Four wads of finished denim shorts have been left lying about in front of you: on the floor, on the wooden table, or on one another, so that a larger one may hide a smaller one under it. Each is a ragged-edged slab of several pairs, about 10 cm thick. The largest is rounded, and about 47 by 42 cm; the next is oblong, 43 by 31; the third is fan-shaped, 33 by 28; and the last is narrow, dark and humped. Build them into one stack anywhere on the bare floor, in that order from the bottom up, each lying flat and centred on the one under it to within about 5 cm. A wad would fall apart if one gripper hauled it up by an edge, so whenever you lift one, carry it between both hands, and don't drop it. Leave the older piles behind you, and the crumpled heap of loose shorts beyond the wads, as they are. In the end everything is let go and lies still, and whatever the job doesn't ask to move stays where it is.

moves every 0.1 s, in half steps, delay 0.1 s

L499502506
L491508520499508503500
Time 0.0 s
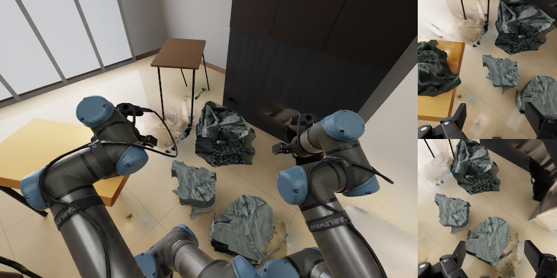C545 R582636366501587548600500497088 L440634372504588548600499493088

L481516545497516507500
L472530572496524509500
L467542595496530512500
L468560616495536515500
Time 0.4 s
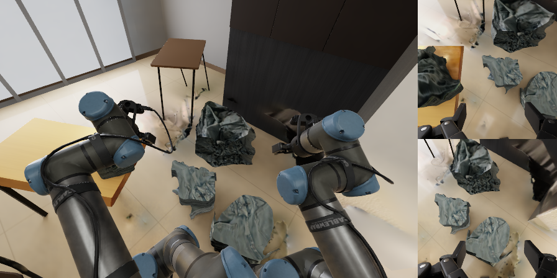C545 R582636366501587548600500497088 L437638381505589546598503482088

L475578635493542516500
L485602650493548519500
L498626661493552519500
L517650664494554520500
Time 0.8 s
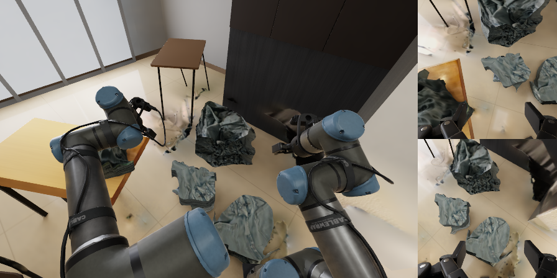C545 R582636366501587548600500497088 L433650402507591542591511460088

L537672663494556520500
L555692654495558522500
L573708641495558522500
L589718621494556520500
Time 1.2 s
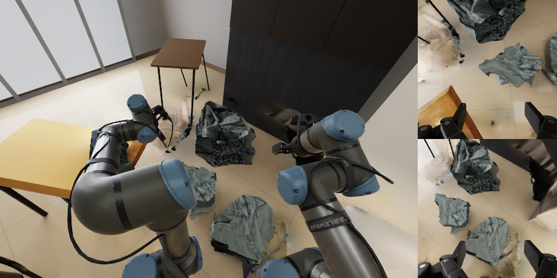C545 R582636366501587548600500497088 L440686435509594534565521427088

L602722599494554520500
L606720576495552519500
L605710552496548517500
L598694533497544514500
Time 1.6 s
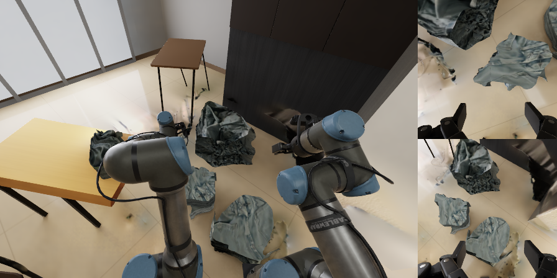C545 R582636366501587548600500497088 L458726452508596528534524409088

L589670518497536514500
L574642506497530511500
L557606500498522508500
L534566498500514504500
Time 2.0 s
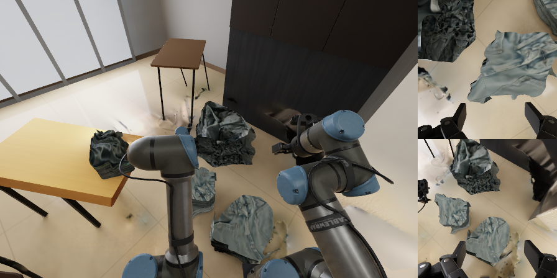C545 R582636366501587548600500497088 L473753456506597525513524404088

L513528499501506502500
L502508499
hold
hold
